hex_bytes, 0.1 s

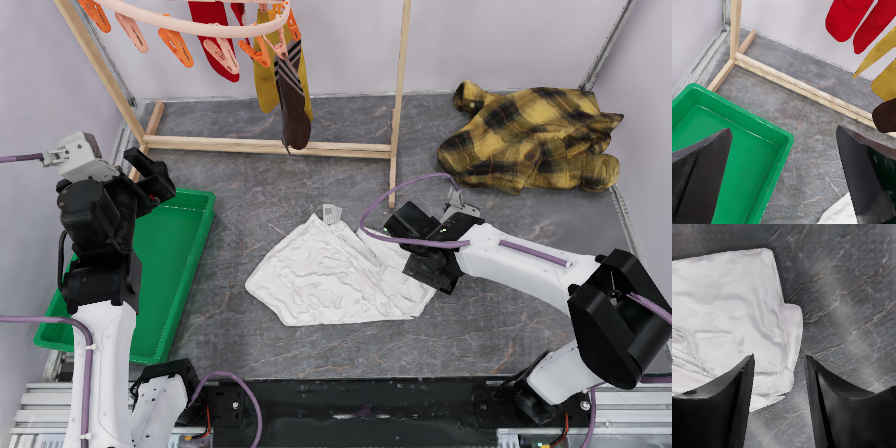R 145 888 401, 18 89 42, 88 4 -47, 41. L -355 664 487, -20 19 96, 93 -28 25, 84. Camera 946, -3 86 50, 100 4 0

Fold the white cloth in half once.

7F68088177E97FB8008637F97FC80F8067FE80B000
